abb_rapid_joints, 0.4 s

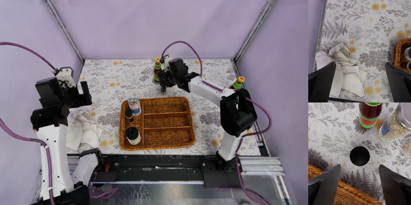R joints 31 108 80 -13 0 0, 438 -41 143, 67 40 -63, 52 -86 1, 66. L joints 15 50 63 -49 8 5, 246 357 277, 81 10 -58, 12 -99 0, 85. Camera -121 12 855, 50 2 -86, 1 -100 -2
T_ROB_R: MoveAbsJ [31.1,108.1,80.1,-12.5,0.4,-0.4], vmax, fine, tool0;
T_ROB_R: g_MoveTo 65.9;
T_ROB_L: MoveAbsJ [15.3,50.2,62.7,-49.4,8.4,5.0], vmax, fine, tool0;
T_ROB_L: g_MoveTo 84.8;

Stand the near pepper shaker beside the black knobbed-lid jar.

T_ROB_R: MoveAbsJ [31.2,116.7,81.8,-5.8,0.8,-0.3], vmax, fine, tool0;
T_ROB_R: g_MoveTo 65.6;
T_ROB_L: g_MoveTo 85.0;
